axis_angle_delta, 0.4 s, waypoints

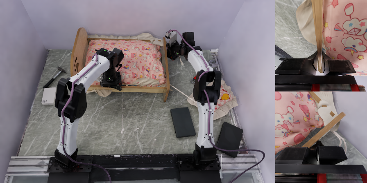R 618 -198 99, 59 57 -57, 71 -70 4, 0. L 369 85 116, 2 1 -100, 100 -3 2, 12. Camera -173 19 969, 52 -3 -86, -2 -100 3

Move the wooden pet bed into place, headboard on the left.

right position: -0.3 1.3 0.7; rotation: 0.75 0.00 0.66 4.9
left position: -0.6 -1.4 -0.5; rotation: -0.66 0.66 -0.36 3.1; gripper: 0.0
